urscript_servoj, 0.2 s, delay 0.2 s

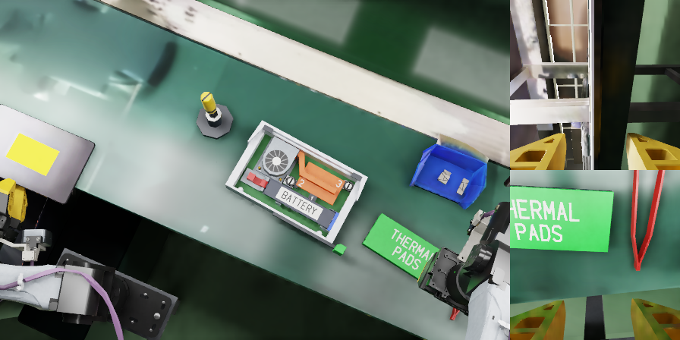R joints -7 79 56 -66 0 -1, 218 -257 103, 0 0 -100, -10 -99 0, 40. L joints 106 149 62 -84 74 -100, 97 467 4, 100 0 -4, -4 -1 -100, 36. Camera 57 -7 1064, 22 9 -97, 39 -92 0
servoj([-0.1215, 1.3866, 0.9691, -1.1520, 0.0025, -0.0159]) # right
rq_move(146) # right
servoj([1.8525, 2.5997, 1.0807, -1.4576, 1.2843, -1.7445]) # left
rq_move(156) # left

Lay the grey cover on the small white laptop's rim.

rq_move(147) # right
servoj([1.8028, 2.5813, 1.0562, -1.3771, 1.3361, -1.7824]) # left
